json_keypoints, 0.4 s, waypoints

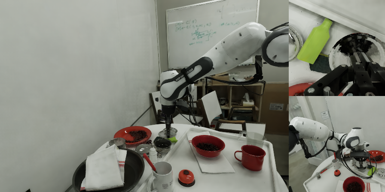R 757 -141 108, 3 3 -100, -41 91 2, 3. Camera 388 575 527, 57 -79 -24, -82 -57 -8
{"arm": {"points": [753.1, -144.6, 228.0, 762.0, -151.0, 107.9, 752.6, -130.0, 108.3]}}

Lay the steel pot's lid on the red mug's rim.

{"arm": {"points": [700.2, -151.2, 259.5, 710.0, -158.0, 139.6, 702.5, -139.1, 139.7]}}
